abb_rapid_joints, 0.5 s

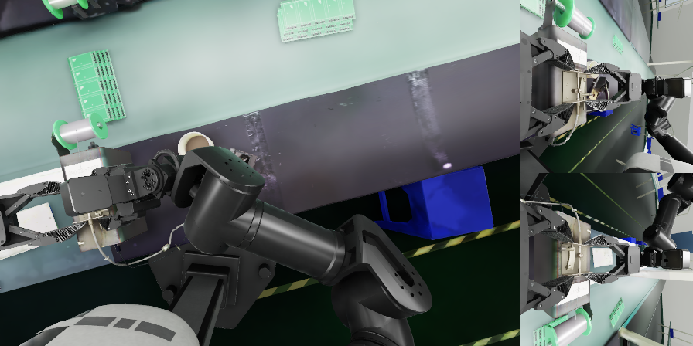R joints -35 -32 64 -120 -21 35 48, 224 148 186, -31 80 -51, 94 33 -4, 64. L joints 53 33 24 -129 17 -1 -64, 212 182 183, 28 -87 -40, -95 -32 3, 64. Camera 327 -180 707, -2 0 -100, 10 -100 -1
T_ROB_R: MoveAbsJ [-35.0,-31.7,64.5,-119.9,-20.7,34.6,48.3], vmax, fine, tool0;
T_ROB_R: g_MoveTo 63.8;
T_ROB_L: MoveAbsJ [53.5,32.5,24.0,-128.9,17.4,-0.7,-64.0], vmax, fine, tool0;
T_ROB_L: g_MoveTo 63.7;

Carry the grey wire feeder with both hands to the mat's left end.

T_ROB_R: MoveAbsJ [-33.5,-30.3,67.7,-116.8,-16.4,27.6,47.3], vmax, fine, tool0;
T_ROB_R: g_MoveTo 23.4;
T_ROB_L: MoveAbsJ [53.3,29.3,22.6,-123.2,14.2,-10.5,-63.5], vmax, fine, tool0;
T_ROB_L: g_MoveTo 23.1;
